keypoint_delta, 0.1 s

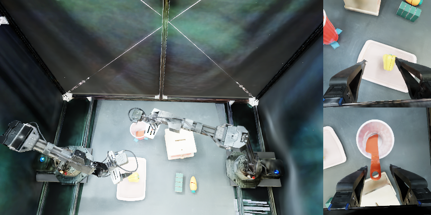R -37 1081 385, -27 96 11, 30 -2 96, 47. L -143 1116 190, 64 75 16, 35 -10 -93, 59. Camera 1239, 2 90 43, 100 -2 0

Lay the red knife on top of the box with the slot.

R497514496509501502505501494 L500500500502499496499500504
